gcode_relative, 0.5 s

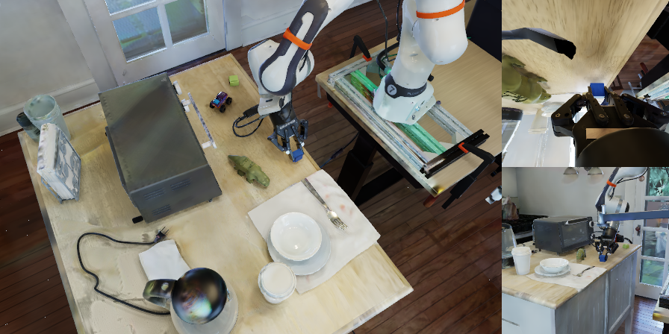R 417 -7 34, -1 63 -77, -100 2 4, 32. Camera 898 475 1015, -29 -45 -85, -84 54 1

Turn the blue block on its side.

G91 G1 X-0.6 Y-0.1 Z-9.7 A1.0 B-0.1 C-0.1 S0.1
